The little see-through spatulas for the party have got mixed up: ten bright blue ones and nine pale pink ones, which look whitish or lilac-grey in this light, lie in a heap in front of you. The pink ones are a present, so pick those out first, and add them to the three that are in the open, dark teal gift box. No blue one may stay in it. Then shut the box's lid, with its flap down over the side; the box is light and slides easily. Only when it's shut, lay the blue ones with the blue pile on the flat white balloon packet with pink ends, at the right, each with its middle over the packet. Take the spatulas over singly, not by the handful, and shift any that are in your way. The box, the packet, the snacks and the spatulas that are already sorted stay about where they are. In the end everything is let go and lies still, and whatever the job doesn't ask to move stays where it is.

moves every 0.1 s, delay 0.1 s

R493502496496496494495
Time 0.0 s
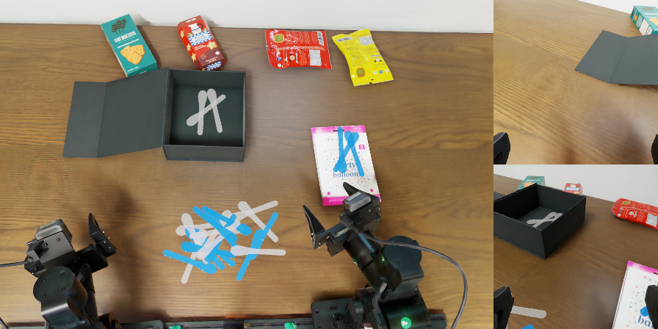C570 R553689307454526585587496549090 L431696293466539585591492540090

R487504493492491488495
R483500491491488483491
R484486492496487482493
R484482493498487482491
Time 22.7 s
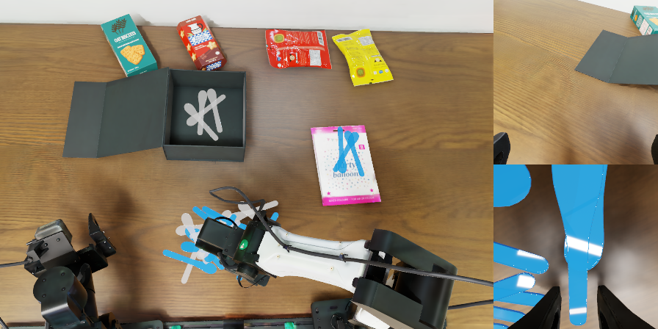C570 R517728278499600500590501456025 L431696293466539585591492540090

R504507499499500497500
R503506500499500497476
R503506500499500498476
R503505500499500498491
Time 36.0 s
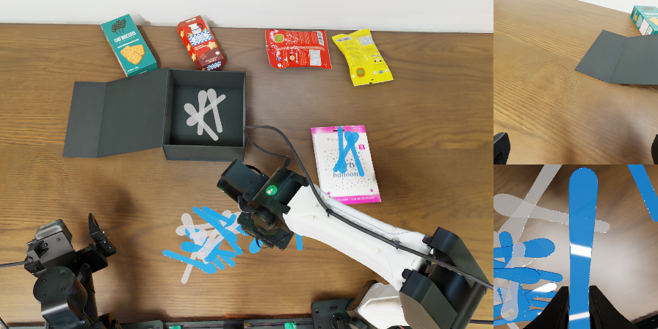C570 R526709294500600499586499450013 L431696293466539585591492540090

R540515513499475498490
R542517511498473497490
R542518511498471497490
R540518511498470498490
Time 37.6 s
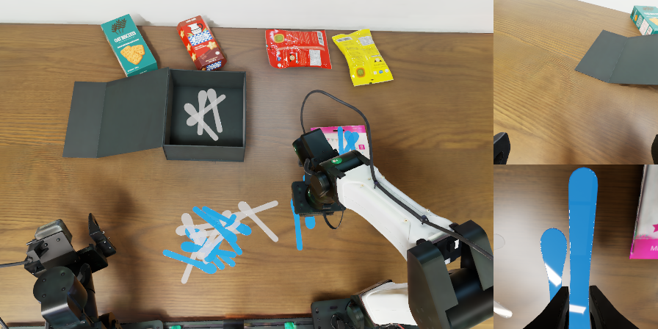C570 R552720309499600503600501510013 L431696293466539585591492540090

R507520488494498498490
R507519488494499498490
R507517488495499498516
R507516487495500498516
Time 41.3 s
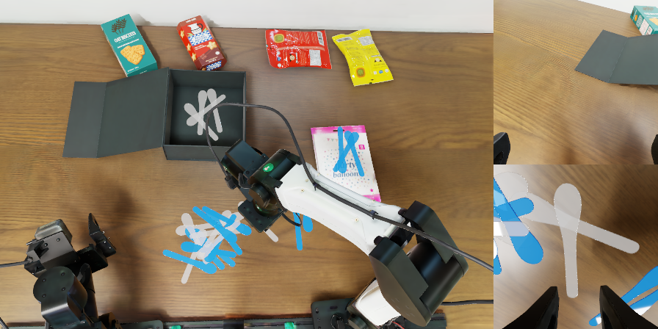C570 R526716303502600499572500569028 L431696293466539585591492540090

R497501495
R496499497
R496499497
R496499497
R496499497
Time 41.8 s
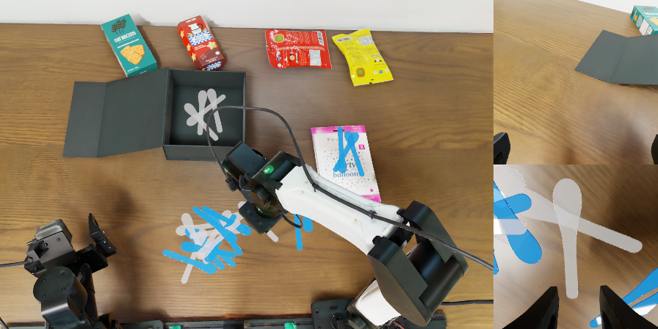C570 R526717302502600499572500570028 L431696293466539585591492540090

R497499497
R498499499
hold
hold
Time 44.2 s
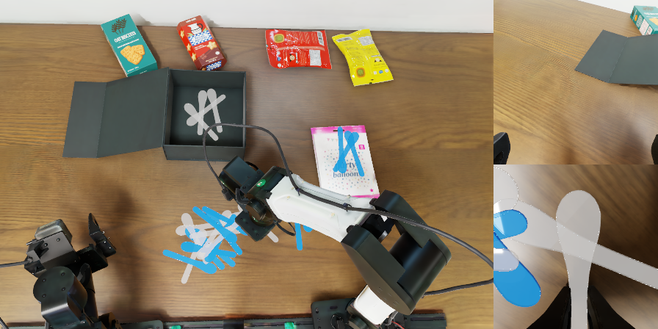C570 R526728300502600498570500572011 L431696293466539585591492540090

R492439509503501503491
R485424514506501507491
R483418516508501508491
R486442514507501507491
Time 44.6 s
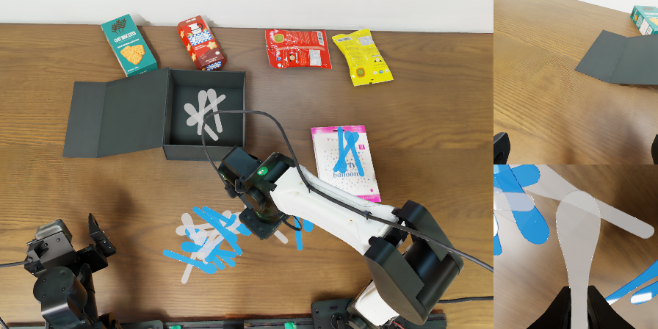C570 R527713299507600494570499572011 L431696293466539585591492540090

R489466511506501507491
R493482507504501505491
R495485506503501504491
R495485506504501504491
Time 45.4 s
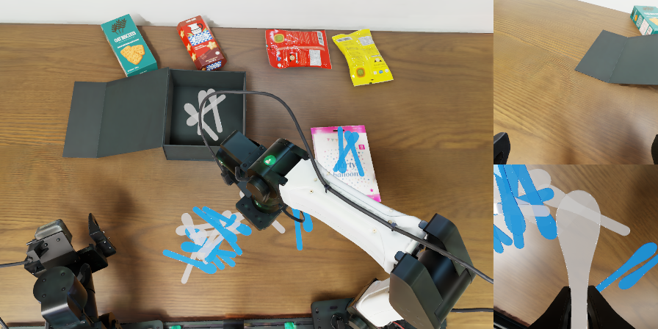C570 R524702302502600499570500571011 L431696293466539585591492540090

hold
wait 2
R494493510501501501491
R489486520502501502491
R483490532503502503491
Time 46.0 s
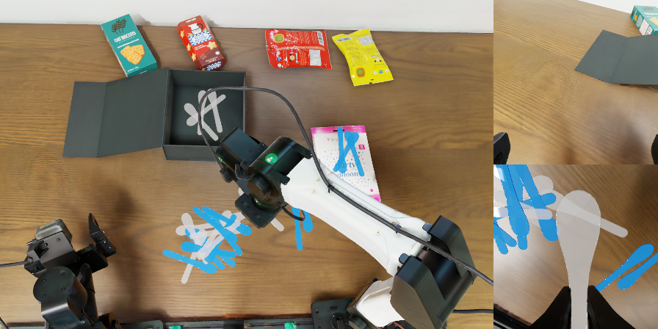C570 R523699303500600500571500571011 L431696293466539585591492540090

R483502536502503501491
R484510537501502500491
R484511537502502500491
R482509540503502501491
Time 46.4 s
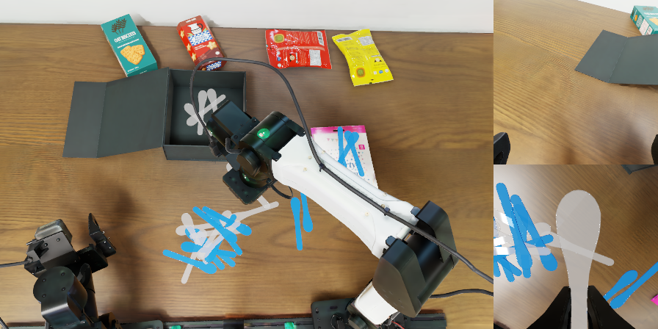C570 R516696314495600505573500568011 L431696293466539585591492540090

R482510540503501501491
R483511541503501501491
R484512541503501500491
R483512541503501501491
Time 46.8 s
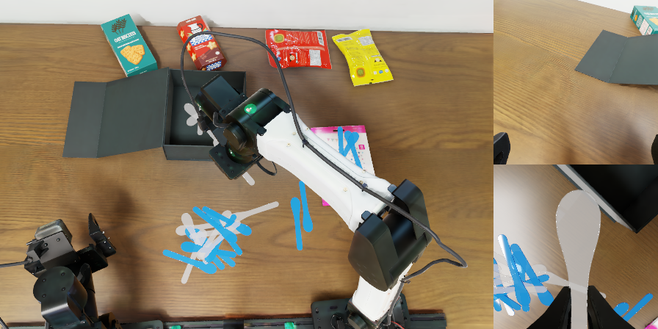C570 R509695327491599510575500566011 L431696293466539585591492540090

R483512541503502501491
R483513542503502500491
R483513542503502500491
R485516540502502500491
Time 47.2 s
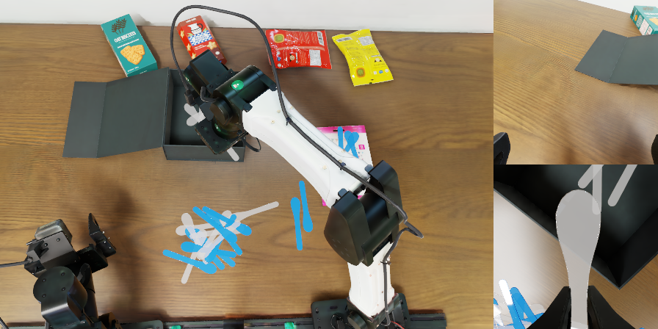C570 R501695340487598515577500564011 L431696293466539585591492540090

R487517540502502500491
R488523539501503499491
R487529537500503499491
R493543526497503496491
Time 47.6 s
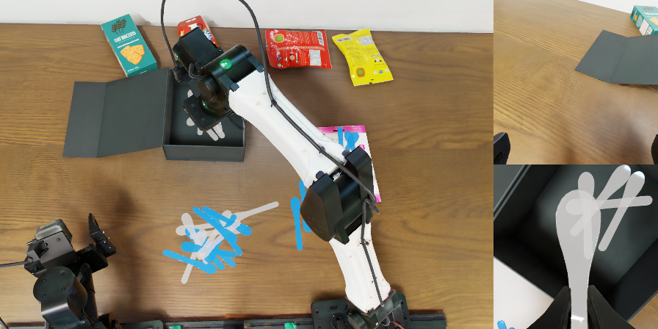C570 R494695352483596520578500562011 L431696293466539585591492540090

R498553517493503494491
R504555508491503492491
R505552506492503493491
R506545504494503494491
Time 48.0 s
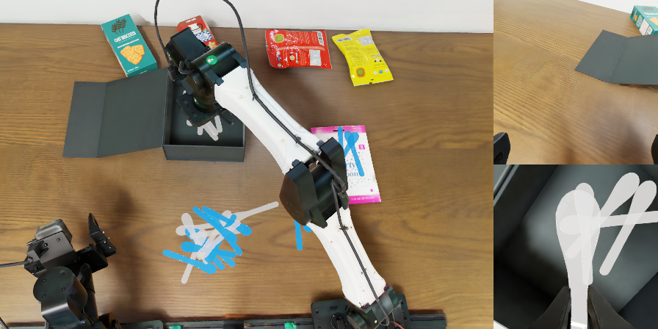C570 R492707357487598516579500561011 L431696293466539585591492540090

R506532503496502496491
R506529503496502496491
R505530504496502496491
R506533503496502496491
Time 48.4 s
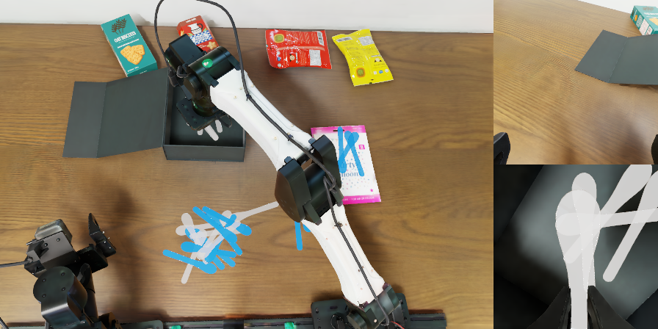C570 R492712357489599513580500560011 L431696293466539585591492540090

R507533501495502495491
R508531501495502495491
R507532502495502496491
R507530502496501496491
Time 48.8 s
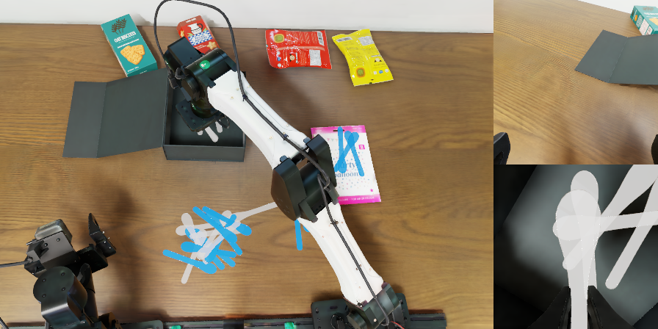C570 R491716357491599511580500560011 L431696293466539585591492540090

R507527502497501496491
R506525502497501497491
R506523502497501497519
R506524502497501497519
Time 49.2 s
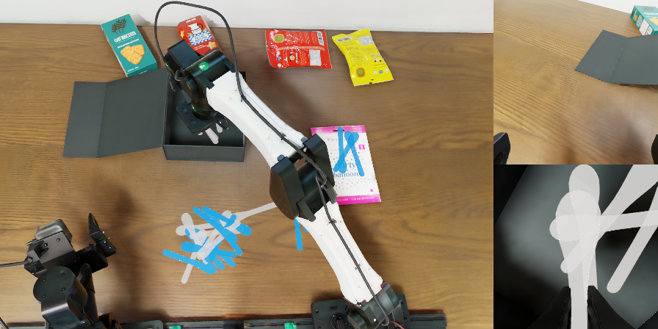C570 R492718357492599510580500560013 L431696293466539585591492540090

R506523502497501497513
R506521502498501497500
R506521502498501498500
R506520502498501497500
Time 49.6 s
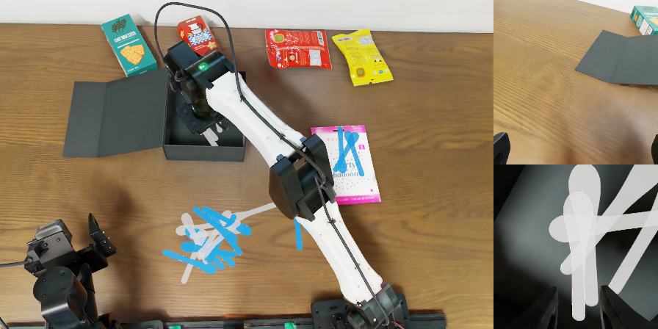C570 R491719357492599510580500560028 L431696293466539585591492540090

R508520499496501496500
R507518497497501497500
R503508500
R501497500
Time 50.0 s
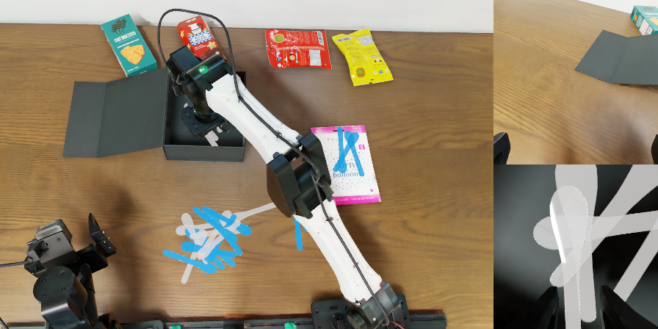C570 R493725357494600507581500559028 L431696293466539585591492540090

R501493500
R500492500
R500492501
R499491501
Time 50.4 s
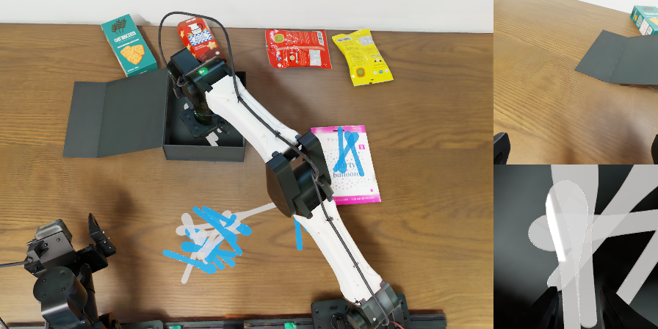C570 R494726357495600506581500559028 L431696293466539585591492540090

R499490502
R499491502
R499493502
R499496501
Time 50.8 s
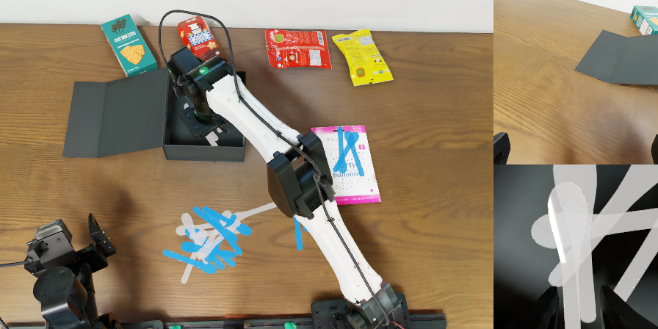C570 R493724357494600508581500559028 L431696293466539585591492540090

hold
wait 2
R500478500503498502500
R500455501507497504500
R499438499510496506500
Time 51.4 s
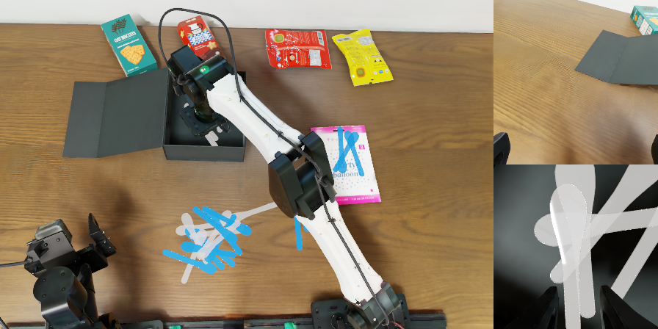C570 R493722357493599509581500559028 L431696293466539585591492540090

R499431498513496508500
R501448487508495504500
R504467476502494499500
R506489466496493495500
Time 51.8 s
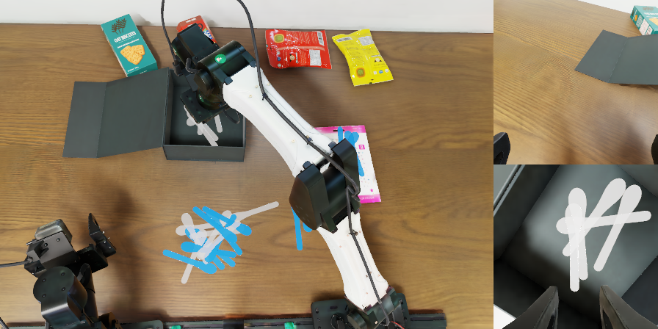C570 R494699357484596521580501560028 L431696293466539585591492540090

R505501459493492492500
R503504454493491492500
R501503454494491493500
R503501455494492493500
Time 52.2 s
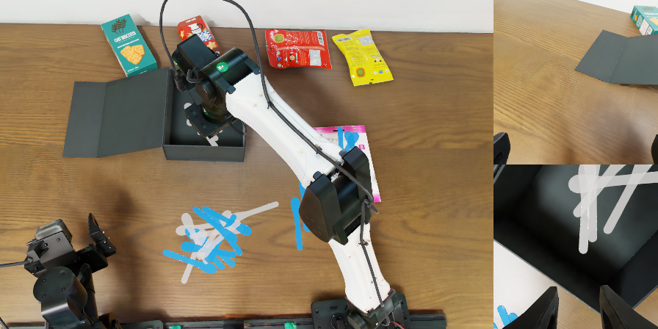C570 R497697345489599513577500564028 L431696293466539585591492540090

R504500455494493493500
R504502456494493493500
R504503455494493493500
R505505456493494493505
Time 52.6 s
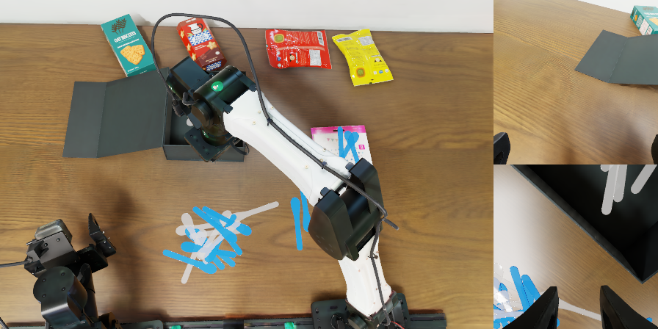C570 R499696331494600506573500569028 L431696293466539585591492540090

R506507456493494493505
R505510456495494495500
R505513456497494497500
R504515457498495498500
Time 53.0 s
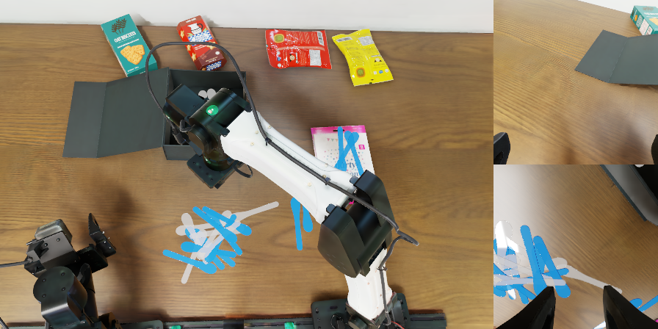C570 R502698318501600500569500573032 L431696293466539585591492540090

R504517458498495499500
R504520459498495499500
R504522459498494498500
R504523463499495498500
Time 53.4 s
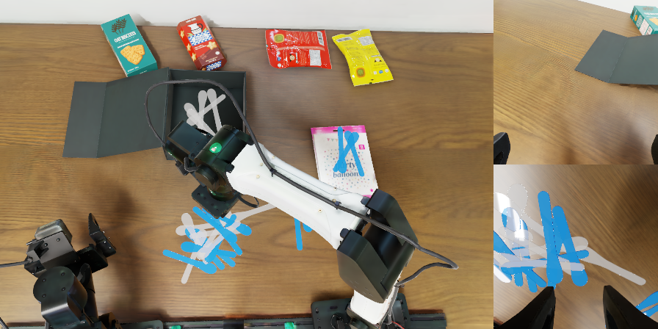C570 R504703305501600500565500576032 L431696293466539585591492540090

R503523469499496498500
R503520475499497498500
R504519482
R504517487
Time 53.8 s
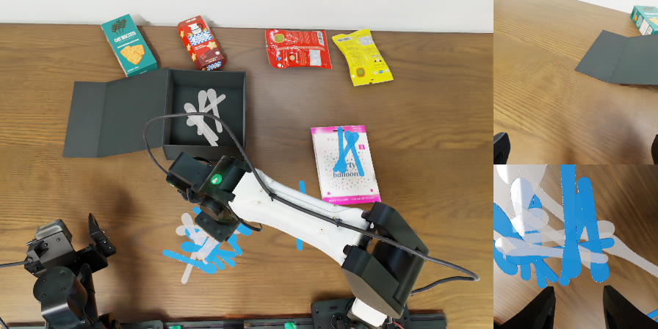C570 R506709297501600500562500578032 L431696293466539585591492540090

R504515490
R503513491
R503512492
R502512492
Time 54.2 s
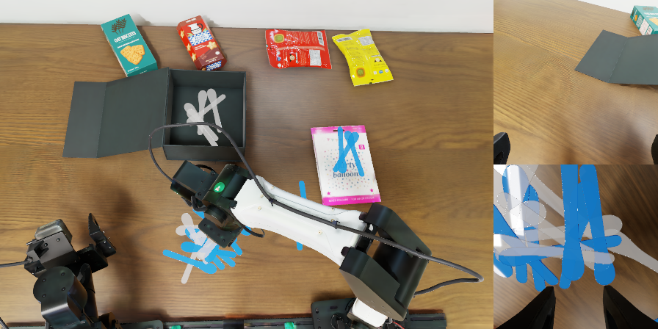C570 R507713296501600500562500578032 L431696293466539585591492540090

R502512492
R503512492
R502509492
R501506493
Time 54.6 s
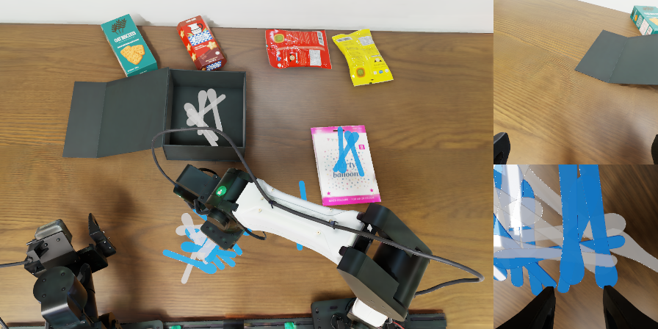C570 R508716295501600500562500578032 L431696293466539585591492540090

R499504494
R499504494
R499504494
R499504494
R499504495
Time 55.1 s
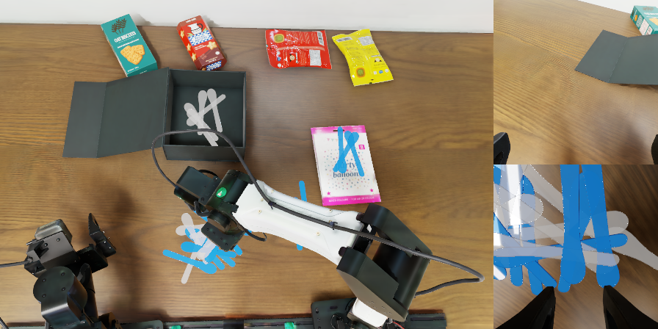C570 R508716294501600499562500579032 L431696293466539585591492540090

R500503497
R501503499
R501503499
R501502499
R500502500
R500502500
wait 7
